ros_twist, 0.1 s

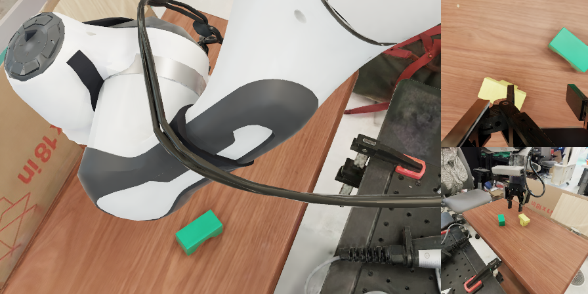R 574 60 79, -23 -18 -96, -22 97 -13, 61. Camera 356 350 863, 20 -41 -89, -90 -44 0

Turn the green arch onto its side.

twist: {linear: {x: -0.027, y: 0.071, z: 0.001}, angular: {x: -0.21, y: 0.42, z: 0.56}}
gripper: {position: 0.062}
